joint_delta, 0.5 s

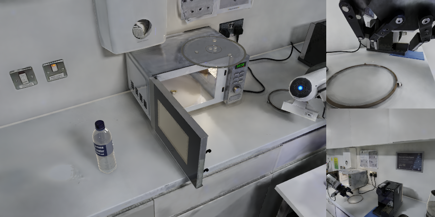R joints 30 -24 4 -163 -64 114 135, 365 15 93, 42 -72 -55, -86 -50 0, 76. Camera -357 1013 877, 71 -31 -63, -40 -92 -1

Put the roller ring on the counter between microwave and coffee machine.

R528444521513558451444512
